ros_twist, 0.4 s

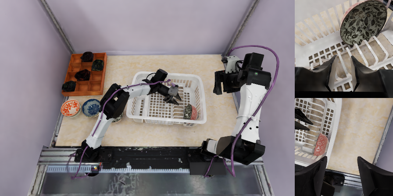R 265 -354 277, 55 15 -82, 19 -98 -4, 66. L 301 -182 81, -41 -87 -27, -88 46 -14, 29. Camera -154 -17 947, 48 3 -87, 0 -100 -3

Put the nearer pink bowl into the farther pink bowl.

right_twist: {linear: {x: 0.000, y: 0.000, z: 0.000}, angular: {x: 0.00, y: 0.00, z: 0.00}}
right_gripper: {position: 0.067}
left_twist: {linear: {x: 0.000, y: -0.006, z: -0.004}, angular: {x: -0.01, y: 0.00, z: 0.01}}
left_gripper: {position: 0.030}
